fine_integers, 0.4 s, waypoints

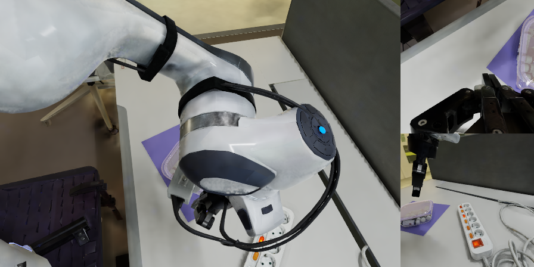R 415 25 217, -36 24 -90, 55 83 0, 0. Camera 358 -225 779, 15 60 -78, 97 -24 0
41498,2481,21651,-7778,-25953,-1834,0

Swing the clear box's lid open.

46063,3425,13622,-13447,-22016,-4891,3
